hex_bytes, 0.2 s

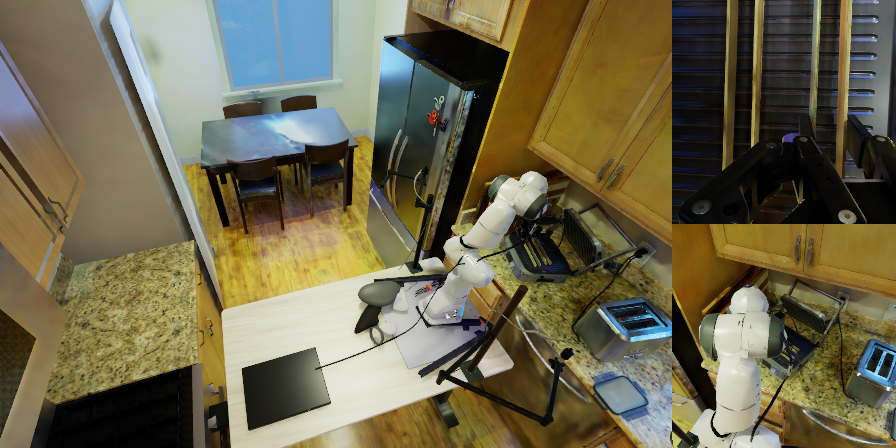R 1017 1294 1278, 6 95 -29, -100 6 -1, 25. Camera 1411, 0 67 74, 100 0 0

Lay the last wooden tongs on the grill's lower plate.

7FC7FF7FA80B7FE7F9FFD
